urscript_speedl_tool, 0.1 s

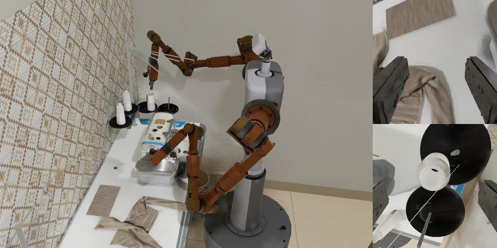R -210 1019 1897, -15 98 -9, -16 6 98, 56. L -175 1143 1314, -65 76 -4, 30 30 90, 36. Camera 1330, 0 56 83, 100 0 0

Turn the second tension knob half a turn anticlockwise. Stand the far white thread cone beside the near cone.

speedl(in_tool([0.019, 0.031, 0.009, -0.01, -0.01, 0.05]), a=5) # right
rq_move(84) # right
speedl(in_tool([-0.028, 0.150, -0.127, 0.56, 0.36, 1.23]), a=5) # left
rq_move(148) # left
